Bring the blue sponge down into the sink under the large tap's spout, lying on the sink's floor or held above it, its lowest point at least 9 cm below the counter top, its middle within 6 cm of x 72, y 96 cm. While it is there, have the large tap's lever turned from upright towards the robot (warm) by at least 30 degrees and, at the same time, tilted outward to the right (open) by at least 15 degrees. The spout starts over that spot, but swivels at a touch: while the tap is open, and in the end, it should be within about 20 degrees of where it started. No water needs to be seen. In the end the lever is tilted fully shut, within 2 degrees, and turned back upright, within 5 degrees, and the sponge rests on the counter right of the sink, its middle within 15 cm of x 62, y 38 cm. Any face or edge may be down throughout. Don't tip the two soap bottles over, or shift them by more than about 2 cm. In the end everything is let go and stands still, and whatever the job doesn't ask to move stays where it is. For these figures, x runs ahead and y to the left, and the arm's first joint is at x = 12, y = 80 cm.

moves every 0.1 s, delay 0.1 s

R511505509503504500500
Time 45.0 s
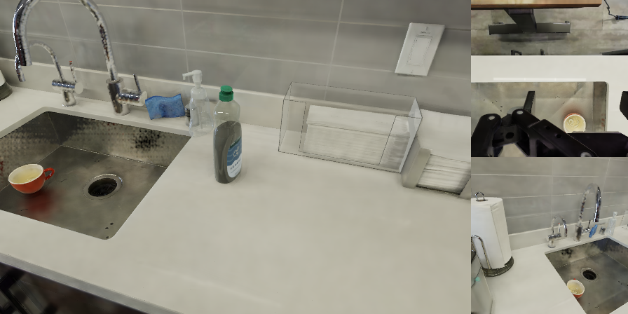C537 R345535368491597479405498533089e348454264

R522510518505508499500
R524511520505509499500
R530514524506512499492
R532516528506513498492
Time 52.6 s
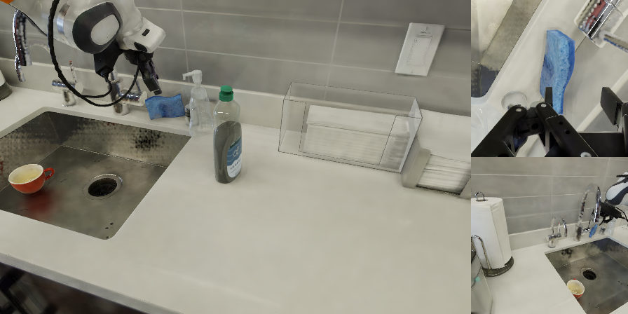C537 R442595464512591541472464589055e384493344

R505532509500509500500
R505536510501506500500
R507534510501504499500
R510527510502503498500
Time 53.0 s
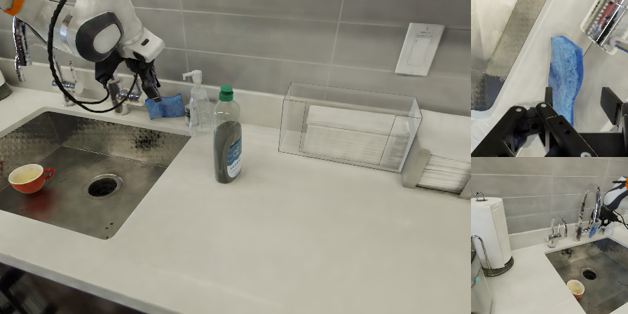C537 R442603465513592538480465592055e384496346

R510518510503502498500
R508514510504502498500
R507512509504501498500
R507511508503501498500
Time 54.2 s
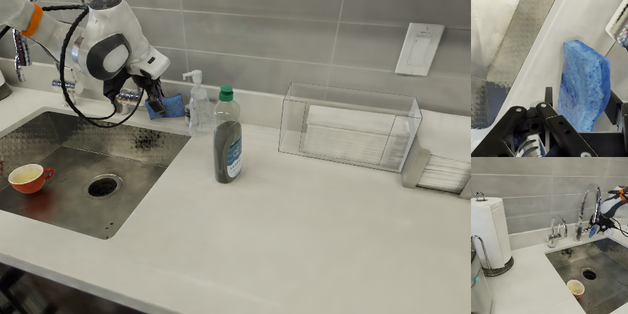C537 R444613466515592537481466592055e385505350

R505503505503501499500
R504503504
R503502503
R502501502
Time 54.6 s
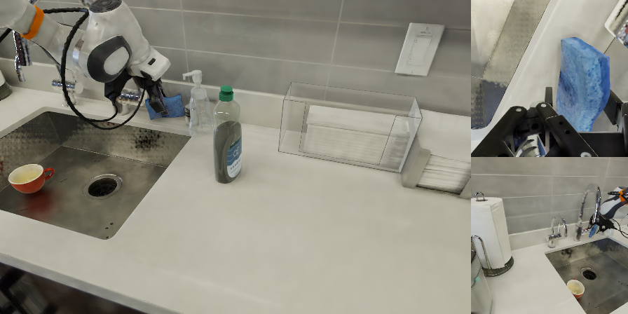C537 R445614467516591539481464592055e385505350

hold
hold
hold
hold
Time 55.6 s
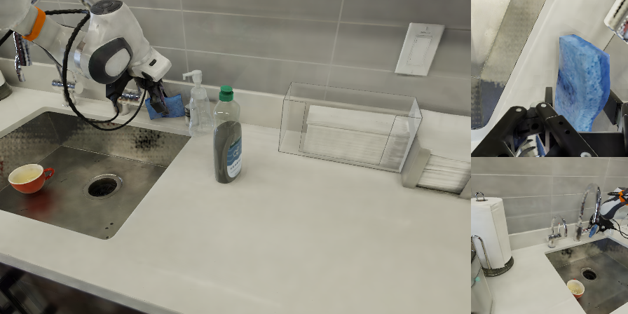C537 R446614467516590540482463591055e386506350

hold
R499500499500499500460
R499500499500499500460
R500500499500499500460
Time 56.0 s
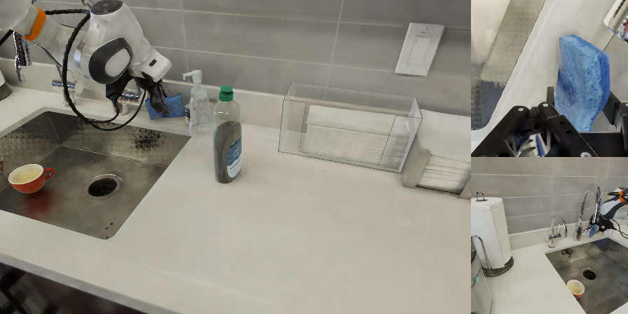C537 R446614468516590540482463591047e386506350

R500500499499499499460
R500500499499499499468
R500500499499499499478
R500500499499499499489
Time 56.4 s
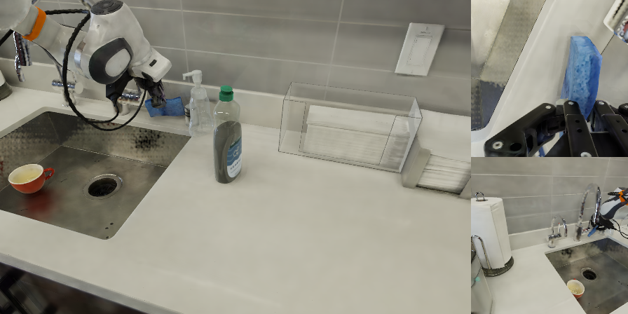C537 R446614467516590540482463591008e386506350

hold
hold
hold
hold
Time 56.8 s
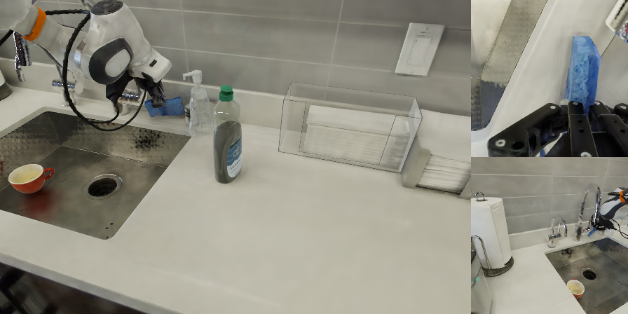C537 R446614467516590540482463591005e386506350

hold
hold
hold
R499488498
R499478497
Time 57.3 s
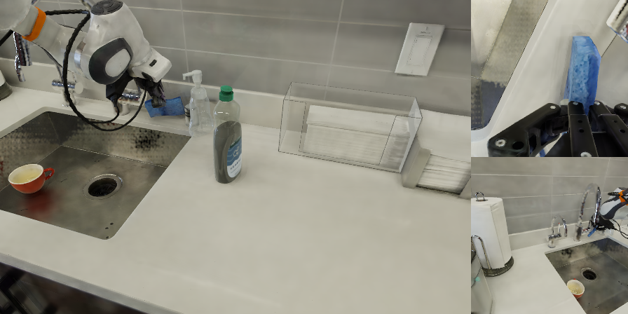C537 R446614467516591539481464591005e386506350

R498464495
R497452493
R497459493
R497471493
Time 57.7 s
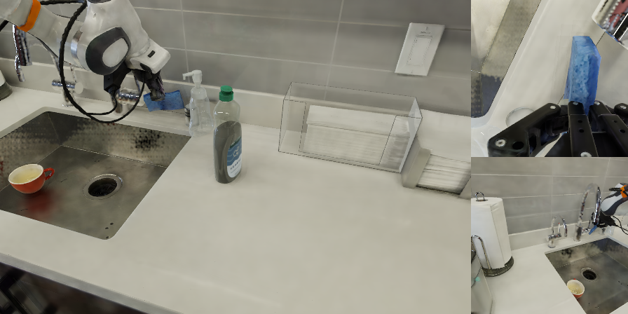C537 R446607467516591539481464591005e385502349

R497485494
R498495494
R498500494
R498500494
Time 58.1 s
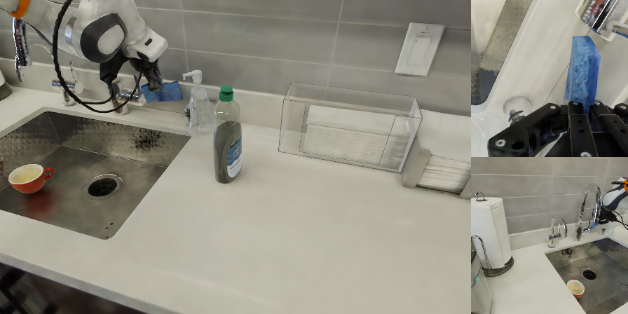C537 R445601467516590540480463591005e384498347

R498500495
R499500496
R500499497
hold
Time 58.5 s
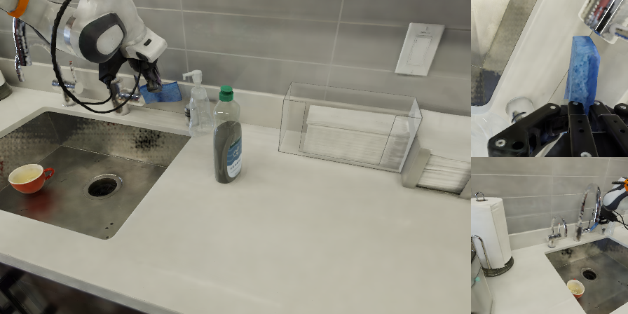C537 R445601466516591539480464591004e384497347

hold
hold
hold
hold
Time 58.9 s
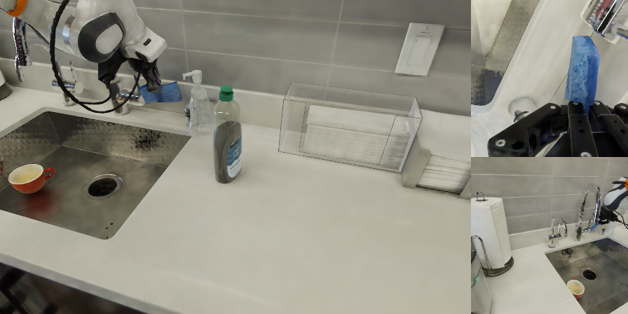C537 R445601465516591539481464591004e384497346

hold
hold
hold
hold
hold
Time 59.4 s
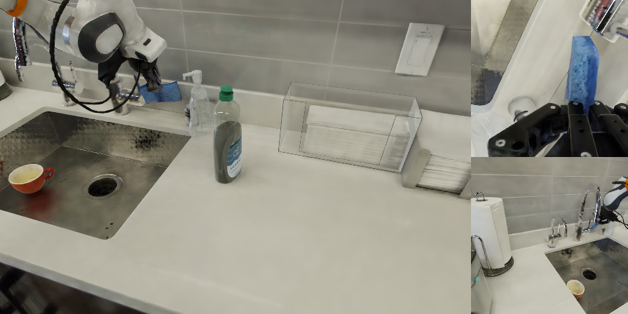C537 R445601465516591539481464591004e383496346

R495498487499495499496
R491495473498490498496
R489493468498489498496
R481494462497486498496
R473496459497484498496
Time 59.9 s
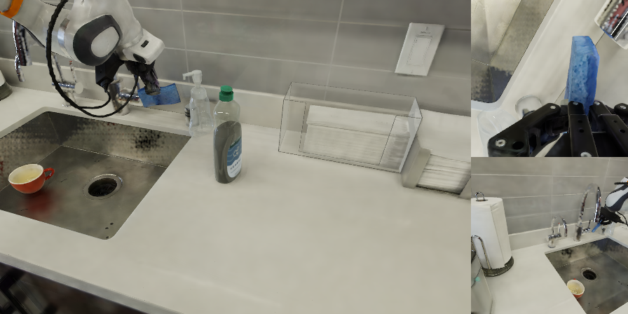C537 R444601460516591539476466591004e383493344

R467499457496481497496
R471500464497484498496
R468504468497484498496
R466508471497483497496
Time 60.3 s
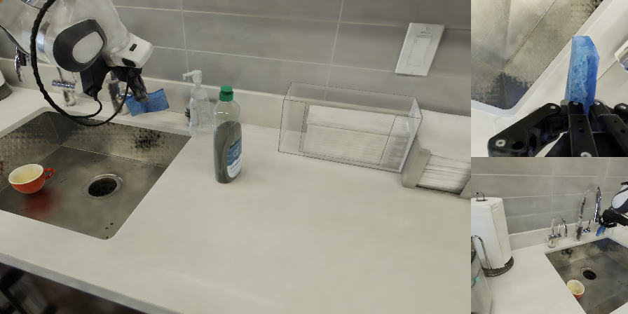C537 R436602451514592537463470588004e382485339

R462513472497482497496
R468511477497485498496
R468513480497484497496
R468514483497483497496
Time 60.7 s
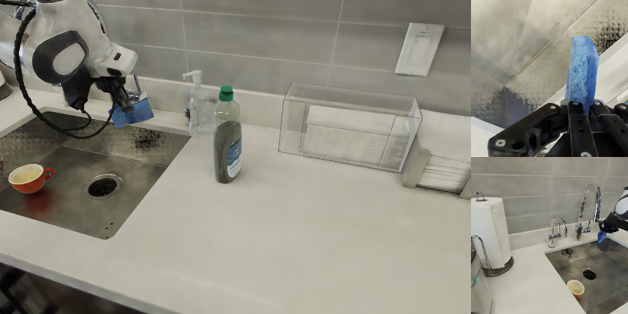C537 R426607444511593536450474583004e380481337

R464517484497482496496
R470514488498485497496
R469515489498485497496
R467517490497484497496
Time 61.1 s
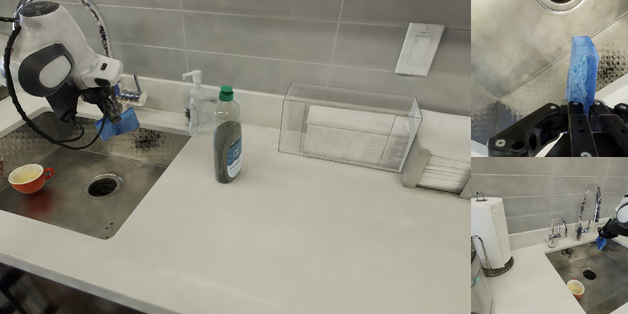C537 R416613439509594534439478576004e379481337

R464520489497482496496
R470516492498485497496
R469519492498484496496
R469521492498483496496
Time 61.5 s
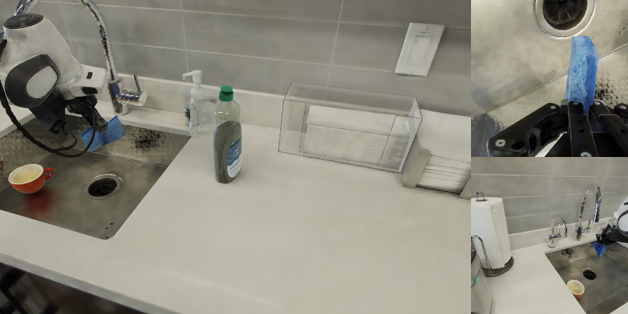C537 R406619435507594532428483567004e377481338

R466525491497482496496
R473522493498485496496
R473524494498485496496
R474526494498484496496
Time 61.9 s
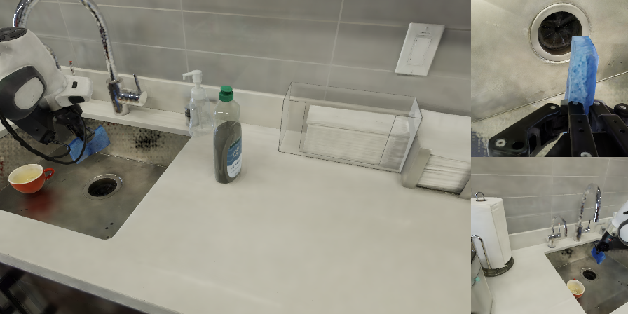C537 R395625432505595530419487557004e374482340

R472529492497482495496
R478525494498485496496
R479528497498485495496
R478530501497484495496
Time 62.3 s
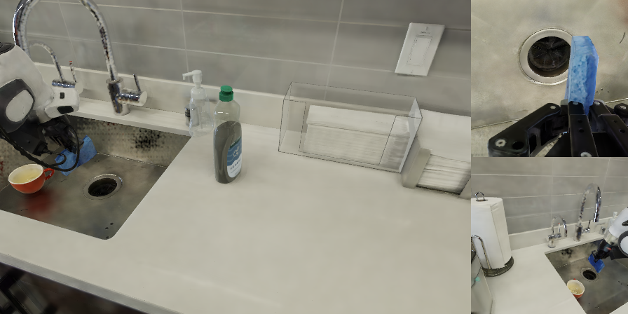C537 R386632428504596528412490546004e371485343

R476535502497482494496
R480530505498485495496
R483532510498485496496
R488532513499486496496
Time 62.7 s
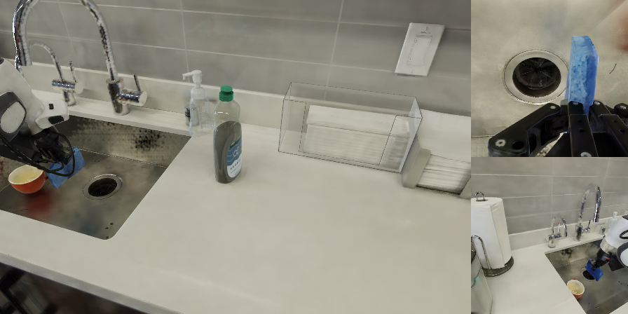C537 R377640425504597525406495534004e367489347

R491531515499487496496
R494530515499488496496
R495525515500490497496
R499522515500492497496
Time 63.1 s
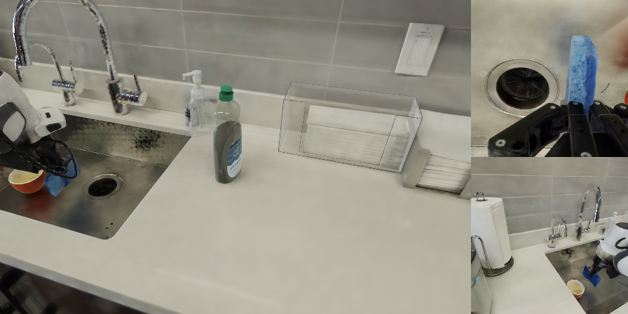C537 R373648426503597523403498524004e365494350

R503519514501495498496
R505517514501496498496
R505516513501496498496
R505516512501496498496
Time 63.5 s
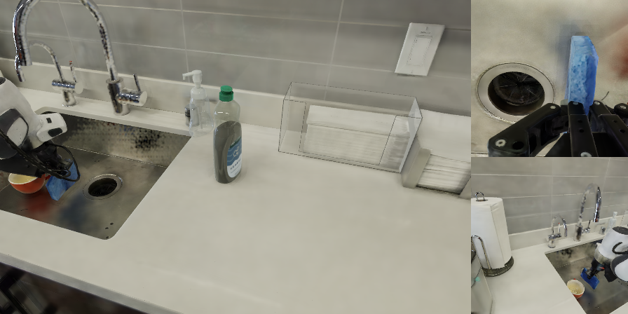C537 R372652426504597522402499521004e364498353

R504516512501497499496
R504515512501497499496
R504512512501497499496
R504509512502497499496
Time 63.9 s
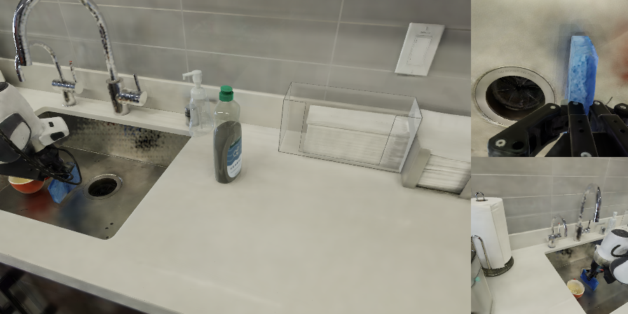C537 R372655426504598522402499521004e364501354

R504507512502497499496
R504505511501497499496
R504505510501497499496
R504505510501497499496
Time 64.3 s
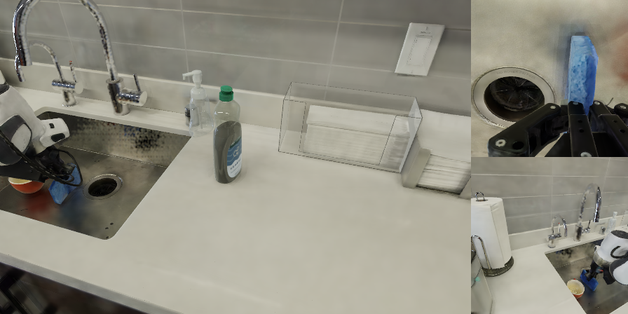C537 R372656427504597523402499521004e364502354

R504505509
R503504506
R502503503
hold
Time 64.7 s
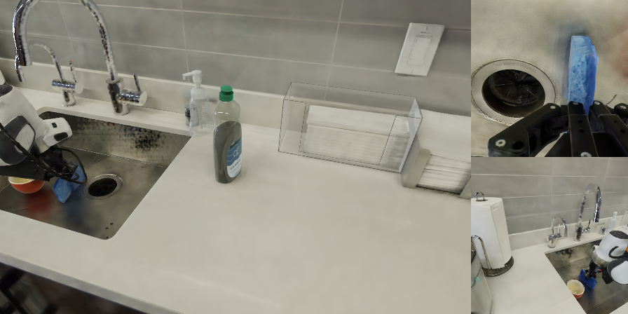C537 R373657429504597524402500518004e364503355

hold
hold
hold
hold
hold
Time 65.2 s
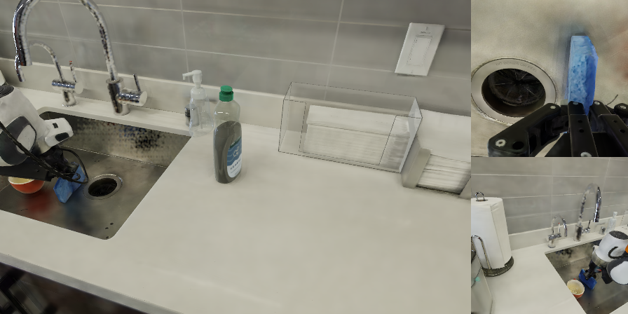C537 R373658430504597524402500518004e364504355

hold
R499499499
R498499499
R498499499
R498499499500500500540
R498499499500500500540
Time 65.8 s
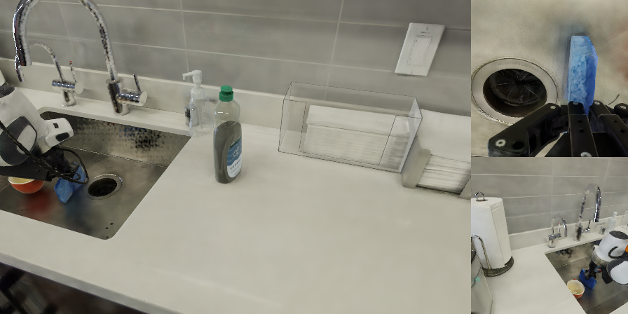C537 R373658430504597524402500518005e364504355

R498499499500500500540
R498499499500500500539
R498499499500500500529
R499499499499500500520
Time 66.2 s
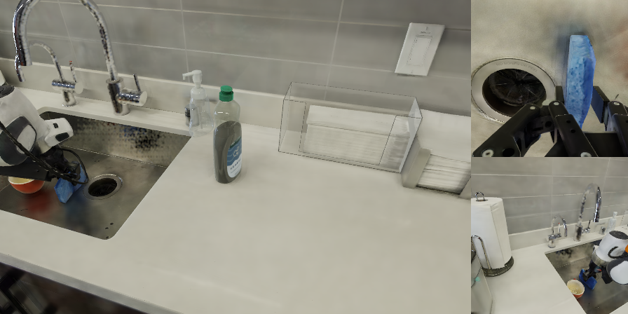C537 R373658430504597524402500518040e364504355

R499499499499500500510
hold
hold
hold
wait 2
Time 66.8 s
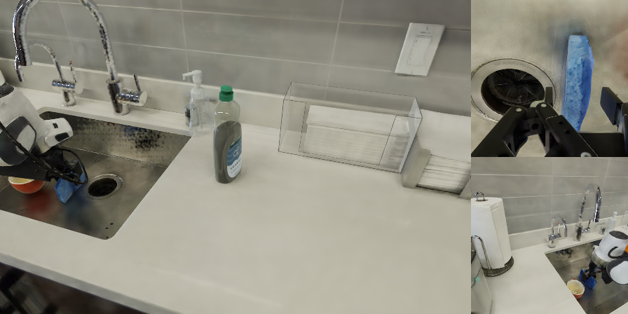C537 R373658430504597524402500518055e364504355

hold
hold
R500483498
R500467497
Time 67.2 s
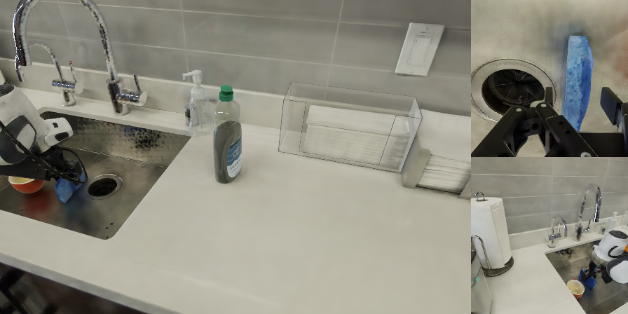C537 R373657429504597523402500518055e364503354

R506447494502497500500
R513432491503493500500
R529430489503490500494
R543432488503488500494
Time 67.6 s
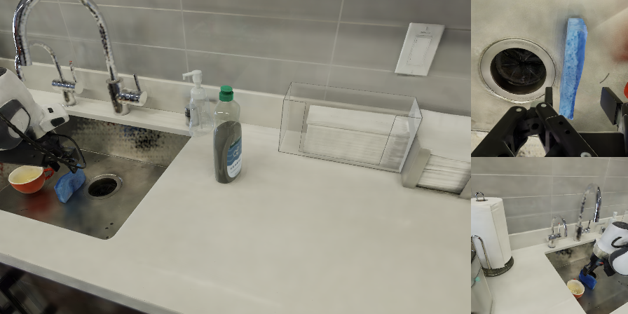C537 R374644431504597526401500515054e366494350

R555438490504487500494
R561444492504487500500
R560448497504488500500
R558450503505488500500
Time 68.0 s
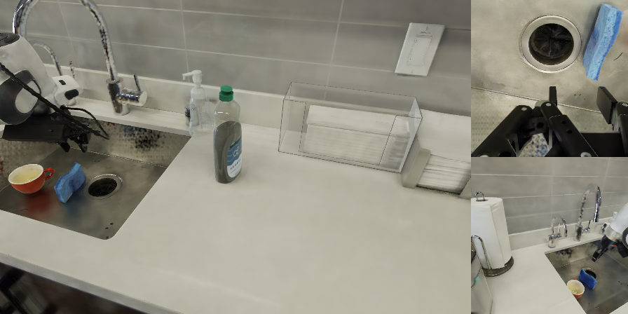C537 R390625430500596529400499503048e380482337

R552449512505489500500
R550448521504490500500
R547447532504491500494
R544447541504492500494
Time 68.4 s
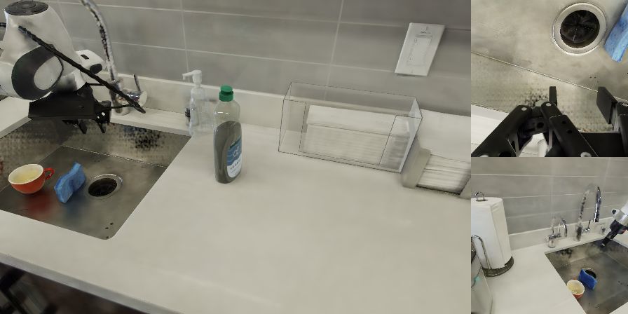C537 R406610432497595532400499493047e391477326

R541448548504494500494
R539450553504495501500
R538454559504496501500
R539459563504497502500
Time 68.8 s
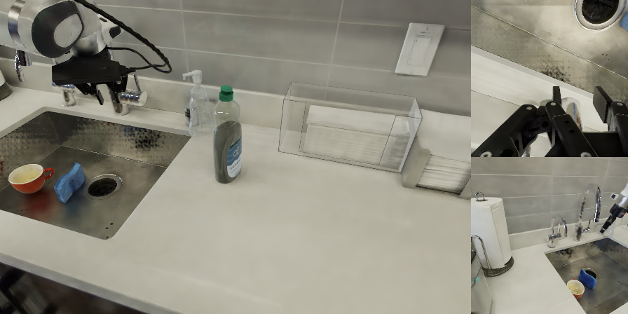C537 R417593442496594534401501485040e394476322

R533475556503498502500
R526491547503500502500
R518503538502500502500
R514508531
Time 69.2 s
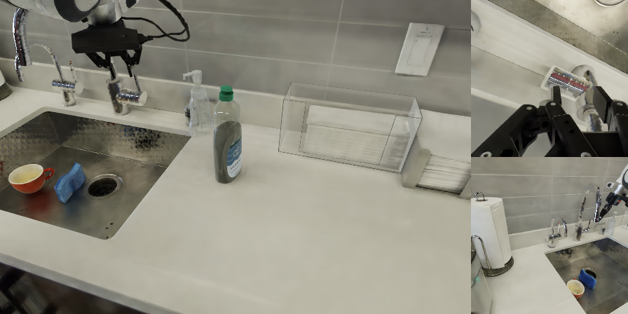C537 R424582454494593535402500482040e396480325

R515507526
R516505523
R517504521
R518504520
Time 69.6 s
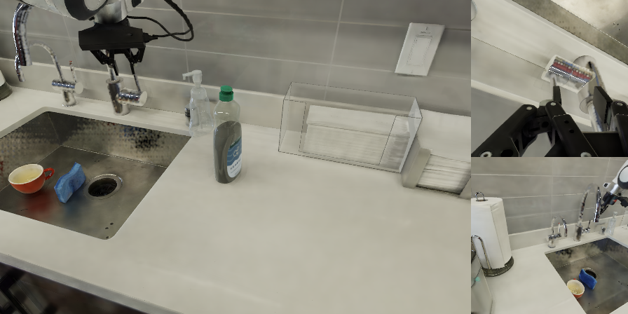C537 R424582459492593535402498481040e398485329

R518505518
R517506515
R516507512
R516508510
